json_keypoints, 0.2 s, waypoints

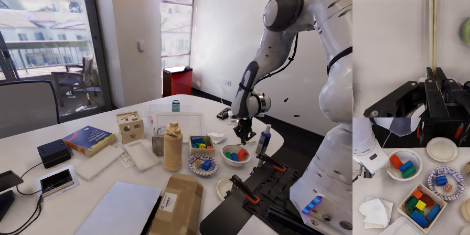R 377 -310 53, -14 -6 -99, -99 4 14, 9. Camera 38 530 647, 65 -59 -48, -66 -75 2
{"arm": {"points": [393.9, -302.4, 171.8, 391.4, -310.2, 51.3, 362.8, -309.0, 55.2]}}

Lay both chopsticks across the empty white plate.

{"arm": {"points": [396.8, -297.1, 186.4, 389.4, -305.3, 66.5, 369.1, -304.3, 69.4]}}
